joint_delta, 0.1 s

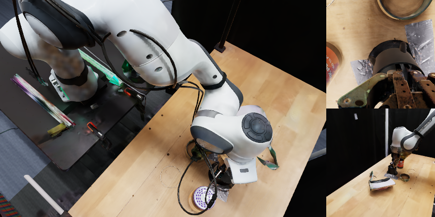R joints 1 36 10 -105 -9 145 14, 647 111 58, 5 0 -100, -1 100 0, 7. Camera 593 -157 807, -31 36 -88, 75 66 1

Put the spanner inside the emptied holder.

R506527489515495524515493
